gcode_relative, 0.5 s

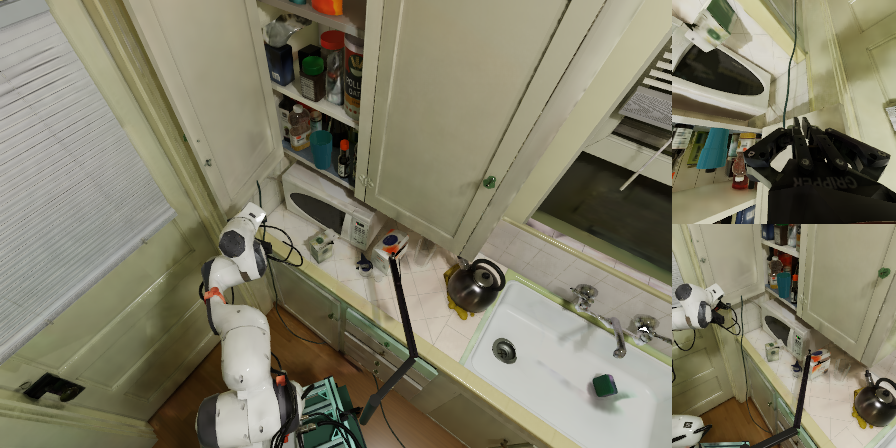R 589 -110 390, 75 -15 -64, 18 98 -1, 12. Camera -208 -160 1372, 55 -19 -81, -33 -95 0

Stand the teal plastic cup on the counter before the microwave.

G91 G1 X46.7 Y-102.5 Z22.0 A-3.7 B-10.0 C-19.8 S80.4
